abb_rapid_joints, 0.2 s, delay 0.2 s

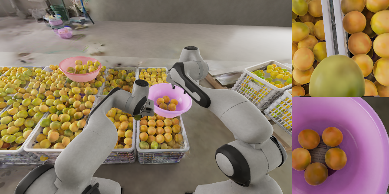R joints -4 3 23 -86 -1 89 94, 542 -131 534, 0 0 -100, -50 -87 0, 66. L joints -4 -23 -18 -129 -1 105 26, 396 136 418, 0 11 -99, -3 -99 -11, 44. Camera -69 64 1083, 69 3 -72, 6 -100 1
T_ROB_R: MoveAbsJ [-4.0,3.2,22.8,-86.2,-1.4,89.2,93.8], vmax, fine, tool0;
T_ROB_R: g_MoveTo 65.7;
T_ROB_L: MoveAbsJ [-4.4,-22.8,-18.4,-128.9,-1.4,105.0,26.0], vmax, fine, tool0;
T_ROB_L: g_MoveTo 44.0;

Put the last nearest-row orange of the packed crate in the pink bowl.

T_ROB_R: g_MoveTo 67.7;
T_ROB_L: MoveAbsJ [-7.2,-24.6,-22.4,-133.2,-5.3,108.3,19.4], vmax, fine, tool0;
T_ROB_L: g_MoveTo 41.1;
